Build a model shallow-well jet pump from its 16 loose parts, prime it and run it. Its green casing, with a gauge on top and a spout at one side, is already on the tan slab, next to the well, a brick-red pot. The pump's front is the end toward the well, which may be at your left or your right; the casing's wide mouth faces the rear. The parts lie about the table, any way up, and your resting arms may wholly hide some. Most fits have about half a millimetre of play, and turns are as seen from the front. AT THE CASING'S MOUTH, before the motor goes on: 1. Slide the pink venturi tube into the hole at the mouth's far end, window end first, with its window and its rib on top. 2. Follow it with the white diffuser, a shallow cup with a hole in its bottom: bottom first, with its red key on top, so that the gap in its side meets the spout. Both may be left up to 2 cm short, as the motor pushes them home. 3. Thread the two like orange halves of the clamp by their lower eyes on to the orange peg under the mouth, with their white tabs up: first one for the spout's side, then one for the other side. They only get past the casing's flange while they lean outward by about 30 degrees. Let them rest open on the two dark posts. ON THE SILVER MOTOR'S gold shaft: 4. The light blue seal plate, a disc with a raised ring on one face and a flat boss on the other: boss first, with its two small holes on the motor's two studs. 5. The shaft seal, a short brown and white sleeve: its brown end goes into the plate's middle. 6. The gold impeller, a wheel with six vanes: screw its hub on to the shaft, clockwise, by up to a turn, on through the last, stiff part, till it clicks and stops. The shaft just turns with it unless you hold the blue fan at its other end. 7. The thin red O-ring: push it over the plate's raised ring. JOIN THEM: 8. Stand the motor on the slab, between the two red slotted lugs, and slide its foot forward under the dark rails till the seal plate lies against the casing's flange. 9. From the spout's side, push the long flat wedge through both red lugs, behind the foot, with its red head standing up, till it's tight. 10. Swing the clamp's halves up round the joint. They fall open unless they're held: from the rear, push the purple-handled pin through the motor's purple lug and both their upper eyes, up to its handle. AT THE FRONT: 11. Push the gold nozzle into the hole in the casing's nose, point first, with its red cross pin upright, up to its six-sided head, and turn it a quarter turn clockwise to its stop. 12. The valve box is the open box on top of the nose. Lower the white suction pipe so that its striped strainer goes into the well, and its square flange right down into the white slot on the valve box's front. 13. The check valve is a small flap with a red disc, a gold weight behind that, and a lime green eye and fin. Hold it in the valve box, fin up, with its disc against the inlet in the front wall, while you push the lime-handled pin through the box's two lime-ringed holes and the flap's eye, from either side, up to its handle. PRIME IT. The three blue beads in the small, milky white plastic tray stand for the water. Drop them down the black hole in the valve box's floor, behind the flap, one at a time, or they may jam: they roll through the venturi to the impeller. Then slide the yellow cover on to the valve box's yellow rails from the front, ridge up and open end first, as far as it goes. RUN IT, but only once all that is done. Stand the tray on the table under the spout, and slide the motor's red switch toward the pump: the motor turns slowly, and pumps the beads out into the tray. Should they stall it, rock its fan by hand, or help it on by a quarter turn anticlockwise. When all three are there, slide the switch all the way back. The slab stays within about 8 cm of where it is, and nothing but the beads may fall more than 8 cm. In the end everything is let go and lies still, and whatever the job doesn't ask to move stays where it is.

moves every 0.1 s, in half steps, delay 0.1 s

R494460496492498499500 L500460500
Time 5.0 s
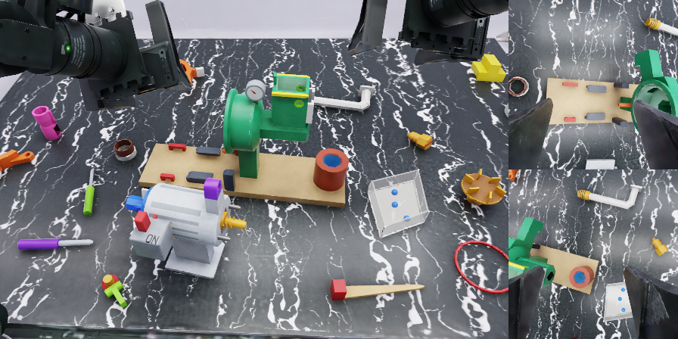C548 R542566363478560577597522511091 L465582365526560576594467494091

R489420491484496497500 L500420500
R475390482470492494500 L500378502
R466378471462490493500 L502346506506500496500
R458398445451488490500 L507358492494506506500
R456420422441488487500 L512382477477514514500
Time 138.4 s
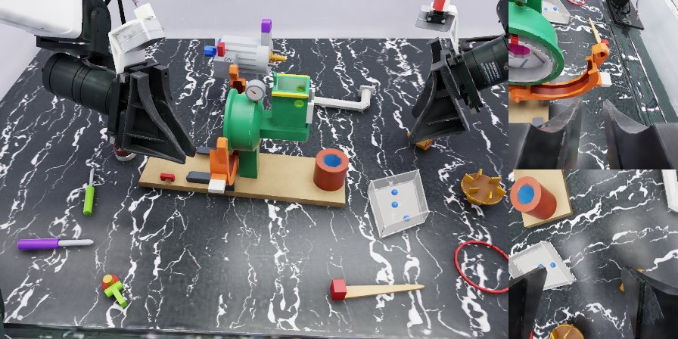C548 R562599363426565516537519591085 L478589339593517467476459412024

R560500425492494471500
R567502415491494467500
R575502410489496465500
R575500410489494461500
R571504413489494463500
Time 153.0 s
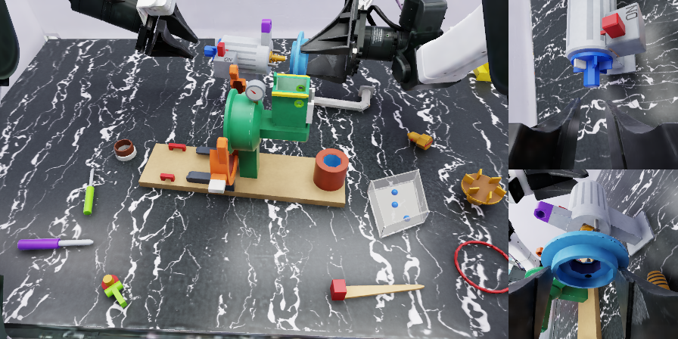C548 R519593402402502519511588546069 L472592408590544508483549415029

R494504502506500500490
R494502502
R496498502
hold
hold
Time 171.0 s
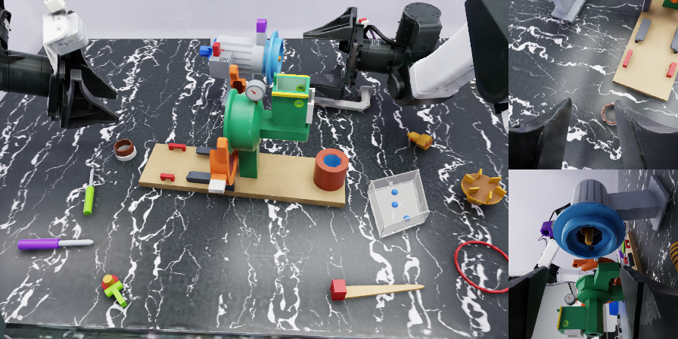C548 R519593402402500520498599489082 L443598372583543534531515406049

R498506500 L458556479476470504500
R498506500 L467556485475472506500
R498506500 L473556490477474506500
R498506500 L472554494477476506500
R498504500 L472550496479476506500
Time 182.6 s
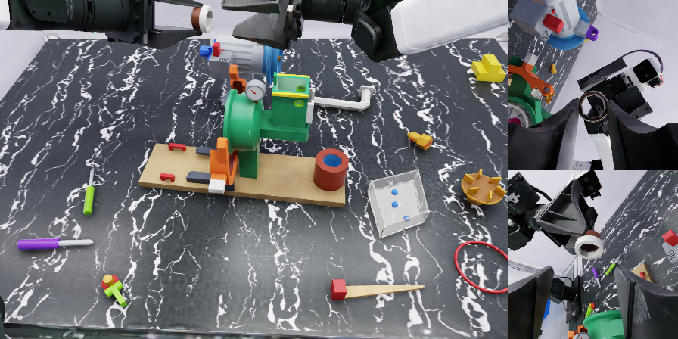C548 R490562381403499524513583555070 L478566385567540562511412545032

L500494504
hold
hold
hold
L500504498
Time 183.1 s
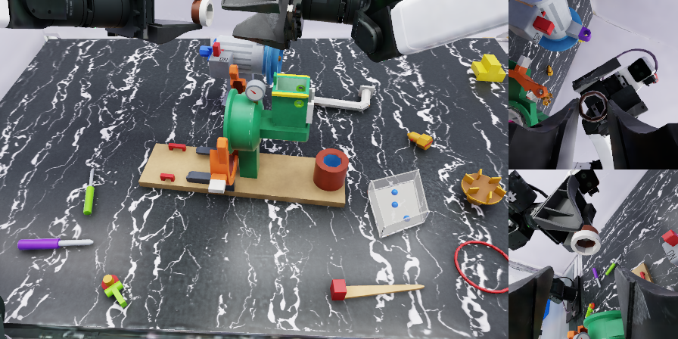C548 R490562381403500524513583555070 L478565386567538563511410543032

L500504498
L500504498
hold
L500504498
L500504498
R486500503 L500504498
R475498506 L500504498
R467498509 L502504498
R473490510 L502504498
R469484508 L502504498
R470482504504502498500
R469482508
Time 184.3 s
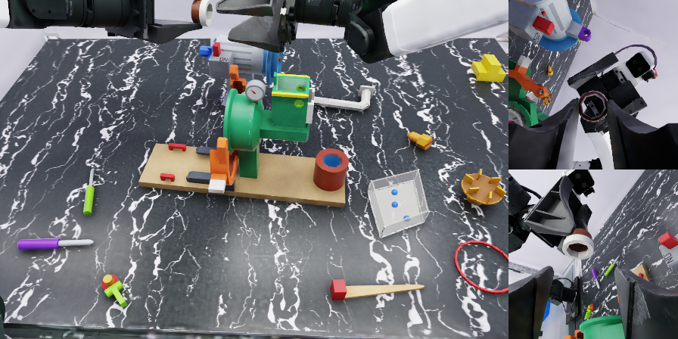C548 R488564383403500523513583554070 L478565386567538563511410543032

R469486508
R469488508
R471492508
R477490506
R484490505506502500500
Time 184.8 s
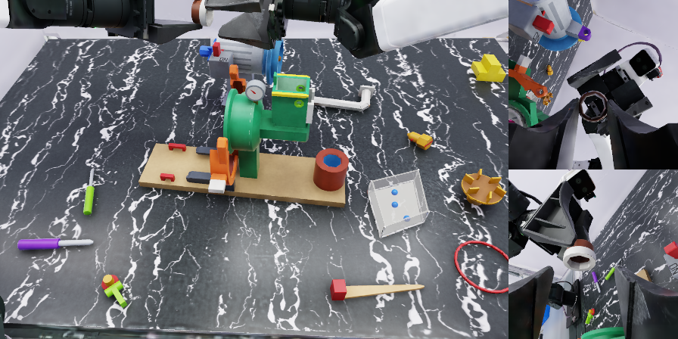C548 R484564383403501524514584553070 L478564385568538563511410543032

R488486503506502500500
R488486503508502501500
R488486503508500501500
R488486503508500501500
R490488501506500500500
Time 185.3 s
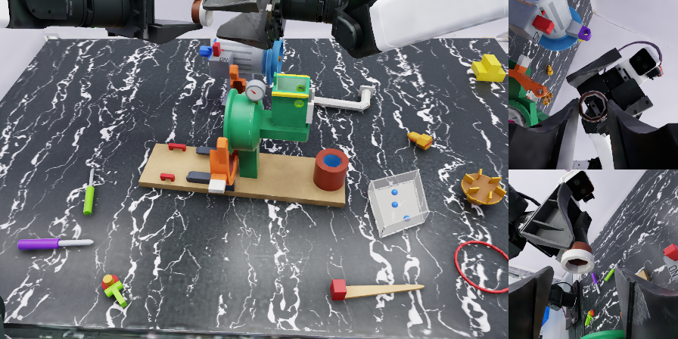C548 R484563384403501524514583554070 L478564385568538563511410543032

R492492499
R496496500
hold
hold
hold
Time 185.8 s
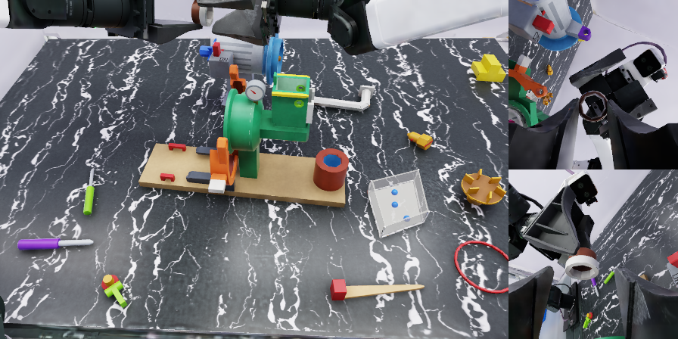C548 R482562384403500524514582556070 L478564385568538563511410543032

hold
R502498500500500500460
R502498500500500500460
R502498500500500500460
R504502502500502500465
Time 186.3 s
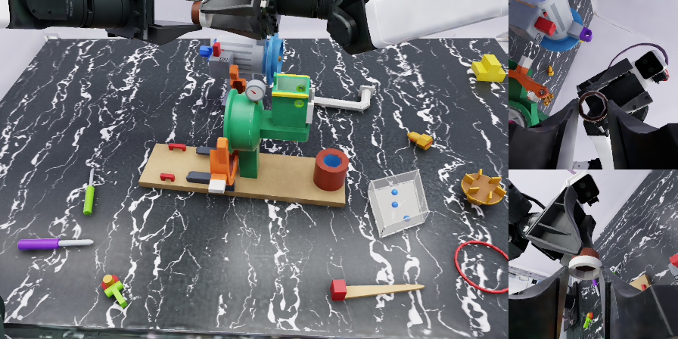C548 R482562384403500523514582556035 L478565386567539563511410543032

R504500502500502500466
R502500500500502500466
R502500500
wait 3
L500500500500500500514
L500500500500500500514
L500500500500500500514
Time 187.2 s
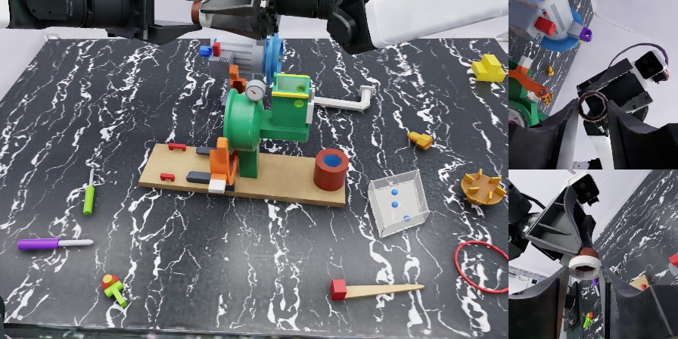C548 R482562384403500524514582556035 L478565385568538563511410543042

hold
R500502494
R500502494
R500502494
R500500494 L481492488
R500498494 L468486477
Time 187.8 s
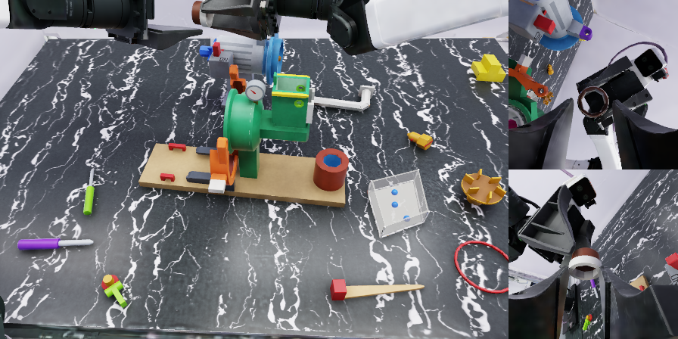C548 R482563385403501525515582555035 L478565385568538563511410543044

R500498494 L460482469
R500496496 L466482467
R500496498 L475482466
R500494498 L483490467
R500494498 L483496467498502504500
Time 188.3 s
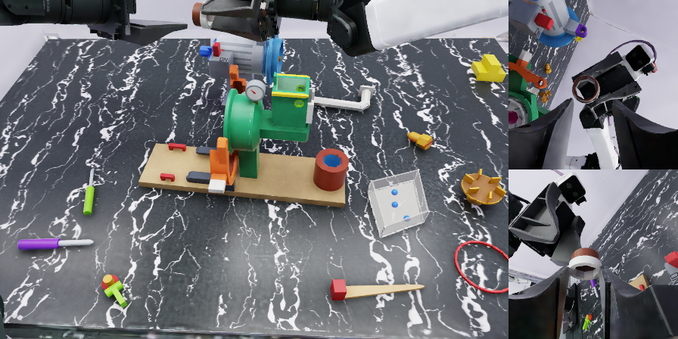C548 R482563384403501525515582555035 L473561383568537564509410542044

R500494498 L480496468
R500494498 L482494469
R500494500 L484494471
R500496500 L484498473
R500494500 L486500473
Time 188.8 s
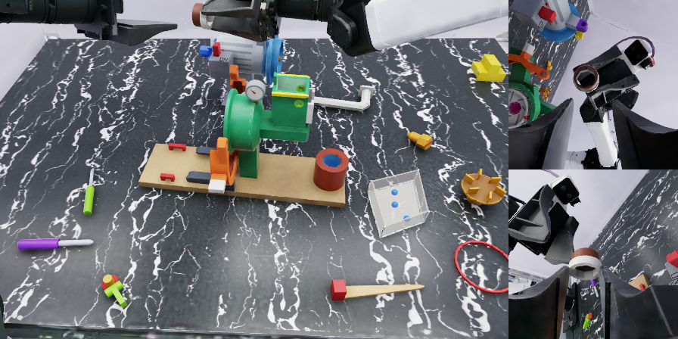C548 R482563384403501525515582555035 L470560380567537564509410543044

R500496500 L490502477
R500496500 L494502479
R500496500 L495502484
R500496500 L495502484
R500496500 L495502486
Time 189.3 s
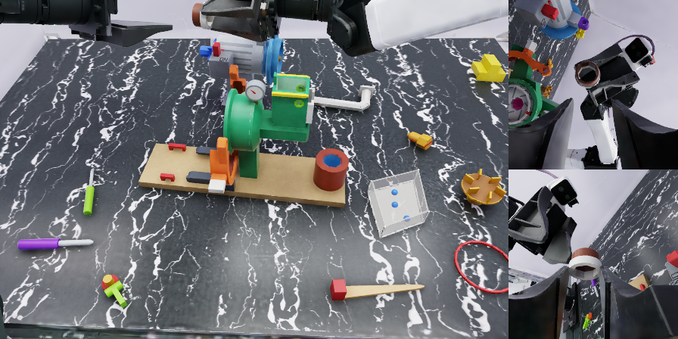C548 R482563384403501525515582555035 L469559379567538564509410543044

R500496500 L495502486
R500496500 L497500488
R500496500 L499502492
R500496500 L500502496
R500496500
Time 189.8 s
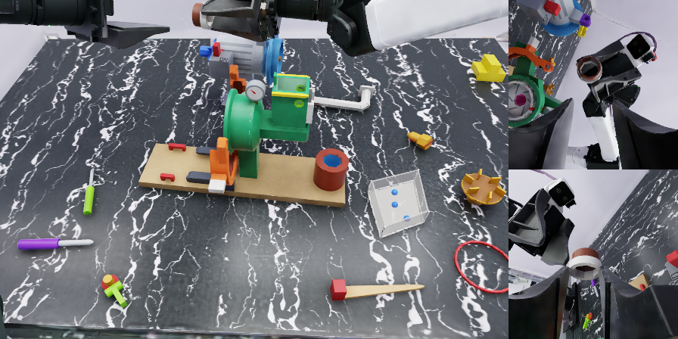C548 R482563384403501525515582555035 L468559377567538563511410543044

R500496500
R500496500
hold
R527504512498502500490 L505516518494496506500
R552514522498504500490 L507532535489490511500
R574522530496506500490 L512546553483486515500
R572524530494506500490 L510540557485486515500
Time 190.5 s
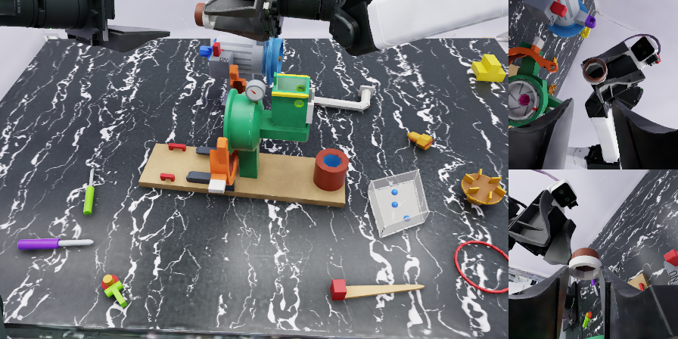C548 R486564386403501525515582555035 L469563378565543563512413547044

R576528528494506502490 L509534559486484519493
R574528524494502502490 L504528556486480521493
R579534520492500501490 L503530562484478523494
R563532519492500499490 L502526550488482519500
R565542521492500499490 L500534548484480519500
